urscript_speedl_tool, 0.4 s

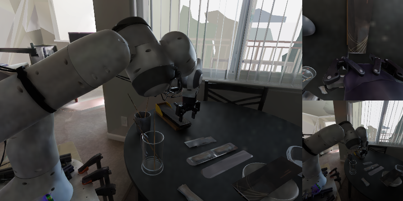R 205 488 865, -1 100 2, 89 0 45, 84. Camera 562, 0 39 92, 100 -1 0

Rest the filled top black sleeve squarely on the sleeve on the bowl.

speedl(in_tool([0.016, 0.000, 0.029, 0.00, 0.00, 0.00]), a=5)
rq_move(0)
